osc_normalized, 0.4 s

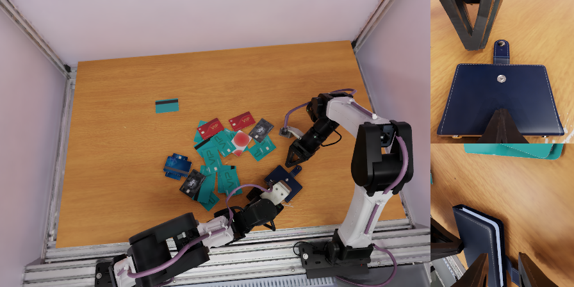R 284 -222 30, -43 53 -73, 41 -61 -68, 24. L 201 -164 27, 52 -70 -49, -80 -61 1, 0. Camera 68 32 864, 34 -1 -94, -9 -100 -2

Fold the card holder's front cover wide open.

[-0.034, 0.016, -0.013, -0.006, 0.002, -0.006, 0.48, 0.000, 0.000, 0.000, 0.000, 0.000, 0.000, 1.00]
